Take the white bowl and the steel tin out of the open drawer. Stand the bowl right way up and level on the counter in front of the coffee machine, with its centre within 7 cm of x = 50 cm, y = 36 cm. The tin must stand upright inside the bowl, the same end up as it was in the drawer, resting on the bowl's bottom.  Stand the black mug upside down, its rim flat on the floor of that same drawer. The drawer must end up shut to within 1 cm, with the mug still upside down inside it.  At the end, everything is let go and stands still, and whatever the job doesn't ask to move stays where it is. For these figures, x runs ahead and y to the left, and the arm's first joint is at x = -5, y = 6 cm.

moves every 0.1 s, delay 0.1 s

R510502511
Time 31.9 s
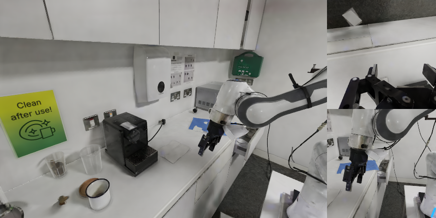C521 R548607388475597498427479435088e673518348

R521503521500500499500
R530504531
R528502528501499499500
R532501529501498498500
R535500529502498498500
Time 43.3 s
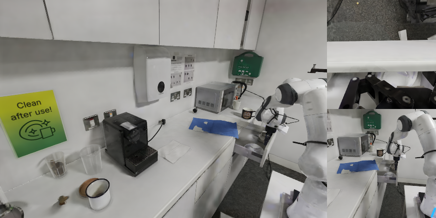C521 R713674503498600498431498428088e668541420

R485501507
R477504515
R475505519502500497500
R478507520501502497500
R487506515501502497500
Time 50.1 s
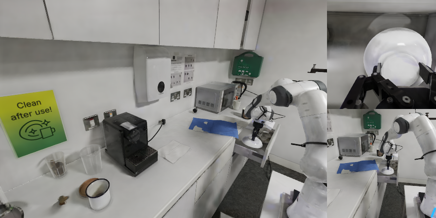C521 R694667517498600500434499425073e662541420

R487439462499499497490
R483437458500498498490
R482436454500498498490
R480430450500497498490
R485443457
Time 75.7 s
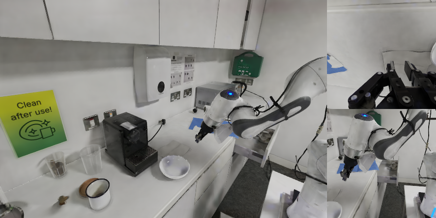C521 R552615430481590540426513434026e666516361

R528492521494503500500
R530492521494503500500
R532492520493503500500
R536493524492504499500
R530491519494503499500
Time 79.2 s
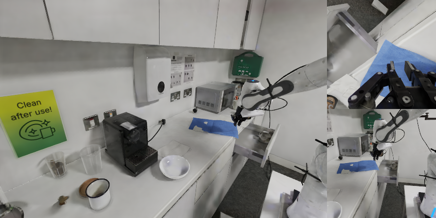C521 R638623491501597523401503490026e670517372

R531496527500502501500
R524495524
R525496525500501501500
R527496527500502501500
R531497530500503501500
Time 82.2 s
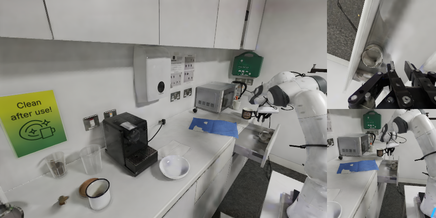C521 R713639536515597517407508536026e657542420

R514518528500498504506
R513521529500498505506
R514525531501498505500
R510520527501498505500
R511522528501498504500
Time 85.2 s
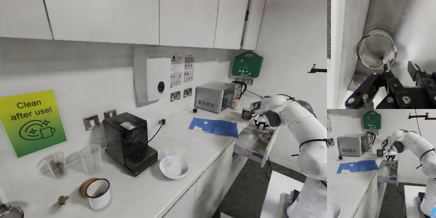C521 R732669557513598517409505541038e676579440

R500500498
R500500498
R500500498
R500500498
R500500498
R500500498
R500499498
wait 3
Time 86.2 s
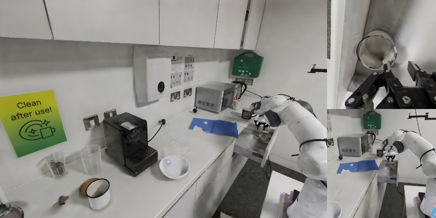C521 R732669557513598516409505541038e675579440

hold
hold
hold
hold
R502501501
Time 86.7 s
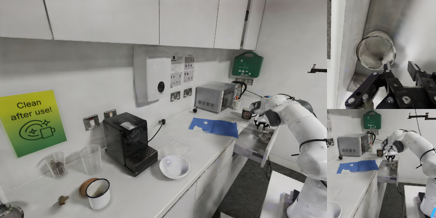C521 R732669556513598516409505541038e675578440

R502500501
R502500501
R503513501
R504527502
R505536503
R504541505
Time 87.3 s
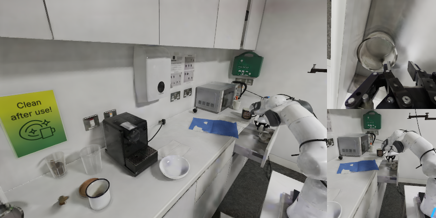C521 R733673555514598516409506541038e675580440

R504533507
R504528510
R503523512
R503520513
R503516512
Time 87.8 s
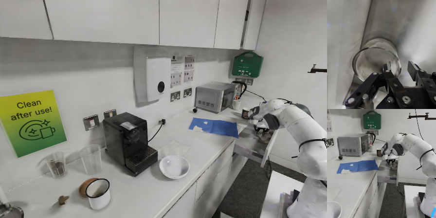C521 R733683555514598515409507540038e676585441

R503515512
R502515511
R502515511
R502516511
R502516511
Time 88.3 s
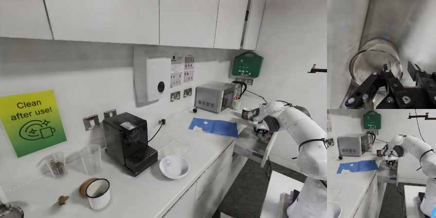C521 R734686555514598515408508539038e677588441

R502515511502501502500
R501512510502502502500
R501509510502502502500
R501507509502502502462
R500506509502502502462
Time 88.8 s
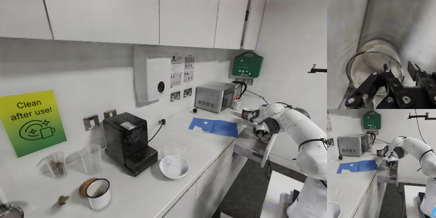C521 R734688556514598515408507539034e678591442

R500506508502502502466
R500506507502502502476
R500504507502502501486
R499501507501501501494
R497501507501501500494
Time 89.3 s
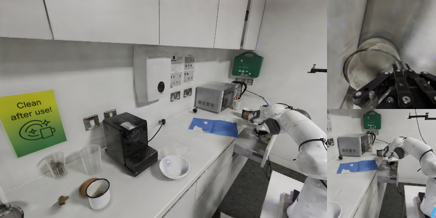C521 R735690556513598516409506540006e680593442

R496502506501500500494
R497502503
R497502502
R497502501
R498502501
R498502501
R498502501
R498502501
R498502500
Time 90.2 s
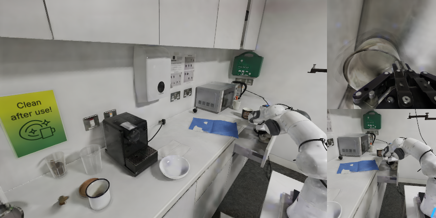C521 R735690558513598517409506540006e680593442

R498502500
R498502500
R498502500
R498502500
R490484501
R483465502
R476444499
R472425494
R472413484
R481431478496501500494
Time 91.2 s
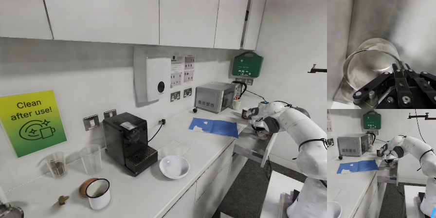C521 R727676563513597521408504540006e676586441

R483432471495501500494
R484432467495501499494
R483425465496501498494
R476419462496501498494
R480438465496501499494
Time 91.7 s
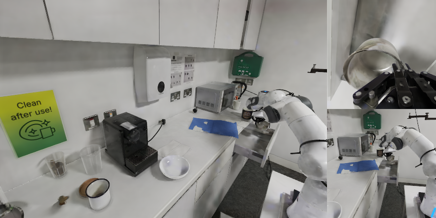C521 R721652560513597520408504540006e669569437

R478439462496501500494
R471445455496499500494
R462445449497498499494
R456455446497497499494
R454467444497496500494
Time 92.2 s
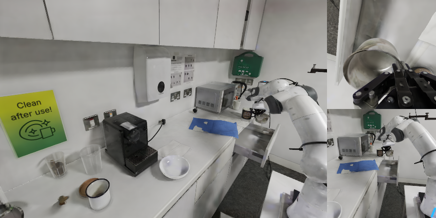C521 R709633553513597519408505538006e662553429

R457478444497496500494
R471487453498497500494
R473490454499497500494
R472492455500496500494
R468491453500496499494
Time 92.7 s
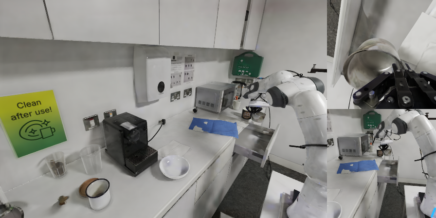C521 R693629542512598517406505533006e655540417

R472491458500496500494
R470491457500496500494
R469491456500496500494
R466491453500496500494
R472492459501496500494
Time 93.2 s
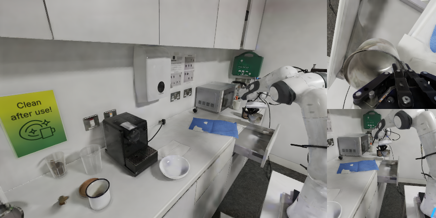C521 R681627534512598517405506529006e652533409

R471492458501496501494
R470493456501495501494
R467493454500495501494
R472494459500495501494
R471494458500495501494
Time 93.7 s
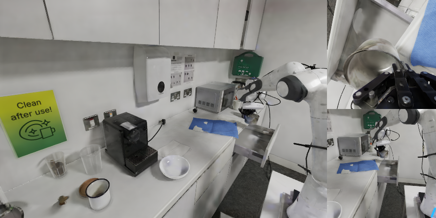C521 R669626525511598518403506525006e652527400

R470494457501495501494
R466495455501495501494
R472496460501495501494
R470496459500495501494
R469496458500494501494
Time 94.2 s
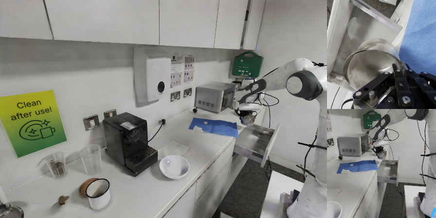C521 R657624517511598519402507520006e654523392

R464496456500494501494
R470497460500495502494
R469497459500494502494
R468497458500494502494
R465496455500494501494
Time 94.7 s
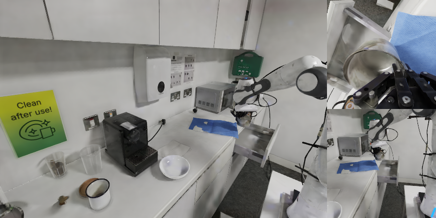C521 R645623509510598519401507516006e656520385

R471497460500494501494
R470497459500494501494
R470497458500494501494
R466497455500494501494
R473498459499494501494
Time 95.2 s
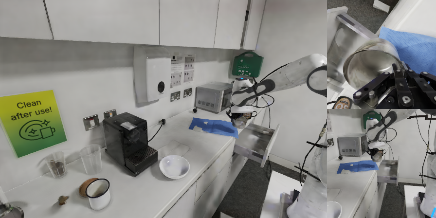C521 R631622500509597521401506511006e659519380

R472498458499494501494
R472498458499494501494
R469497455499494500494
R476498459499495500494
R476497458499494499494
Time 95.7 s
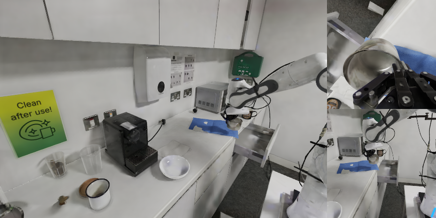C521 R617621492506597521400505506006e660518376

R475497458499494499494
R471497455499494499494
R478498460499495499494
R478498460499494499494
R478498459499494499494
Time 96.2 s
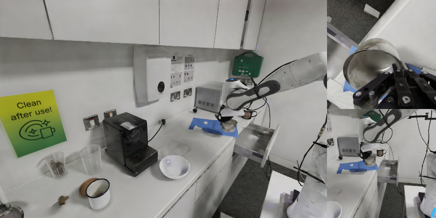C521 R604620483505598522400505501006e661517374

R474497457499493499494
R480497461499494499494
R480497461499494499494
R479497460499494499494
R475497457499493498494
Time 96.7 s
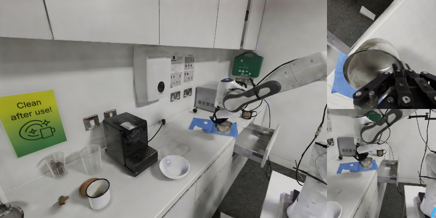C521 R592619475503598522400504495006e660517372

R482498462499494498494
R481497462499494498494
R480496462499494499494
R476495460500493499494
R481495465500494499494
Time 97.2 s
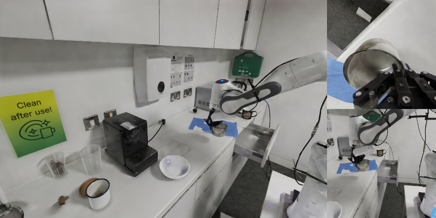C521 R579619465502598522401504488006e659517371

R480495465499493498494
R479494464499493498494
R475494462499492498494
R481496467499494498494
R479497467499494498494
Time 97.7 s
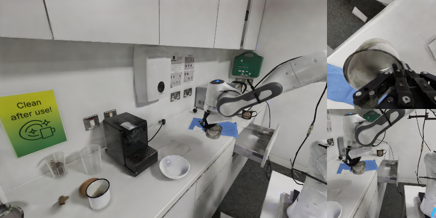C521 R568617454500597522402504480006e657517370

R477498467499493498494
R473499464499492498494
R479500469498494498494
R478500467498493498494
R477499466498493498494
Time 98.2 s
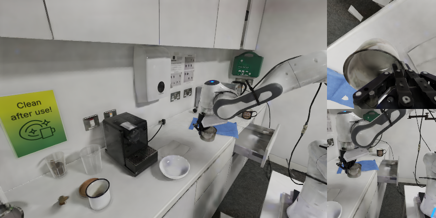C521 R557616445498597523404505472006e654517369

R473498463498492498494
R479498468498493498494
R478498468498493498494
R477498467499492498494
R474498463499491498494
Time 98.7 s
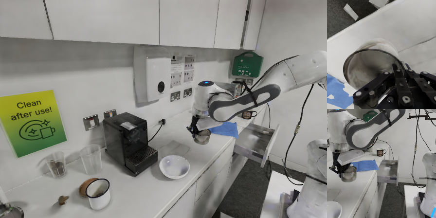C521 R545615436496597522407505464006e649518369

R480499468499492498494
R479499468498492498494
R478498468498492498494
R474497465498491498494
R480498470499491497494
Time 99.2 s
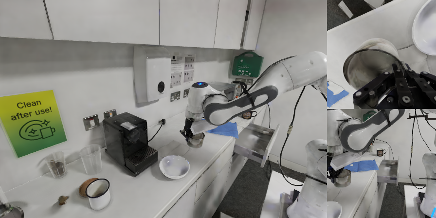C521 R533615425493597522410504456006e644519369

R479499469499491497494
R478499468499491497494
R474499465499490497494
R480499470499491497494
R480503470499492497494
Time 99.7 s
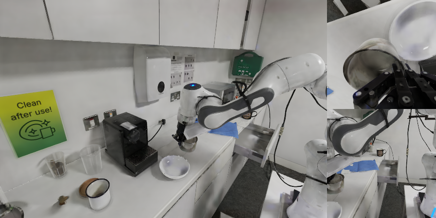C521 R521615415492597521415504448006e638521368

R479507469499493497494
R477509467499493497494
R482508471499494498494
R485509473499496498494
R489509477500498498494
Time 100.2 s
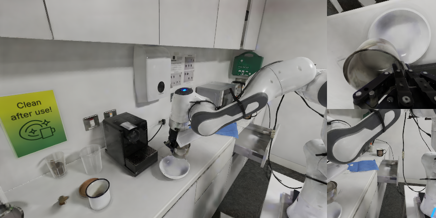C521 R512618406491598520419504442006e631524368

R491508479
R493507482e492504502
R495505484e494503502
R498503489
R500502495502499498494
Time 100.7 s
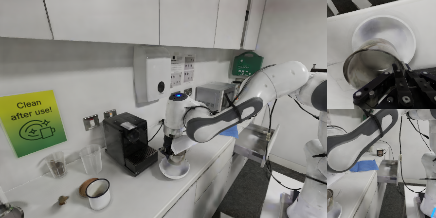C521 R506622399491598518419503442006e626527369

R501501496503499498494
R502501496503499498494
R502501495503499498494
R503500496503499498494
R505499497503498498494
